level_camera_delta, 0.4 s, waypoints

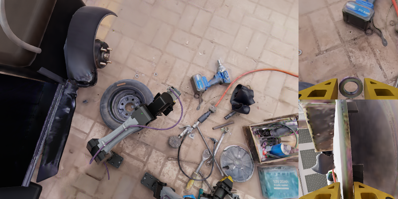R 432 1239 -196, 64 31 71, -20 95 -23, 8. L 90 1016 216, 50 73 47, 69 -1 -72, 21. Camera 1295, -1 98 21, 100 1 0

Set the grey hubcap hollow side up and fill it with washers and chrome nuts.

R491468484489491464492 L500499500500500499479
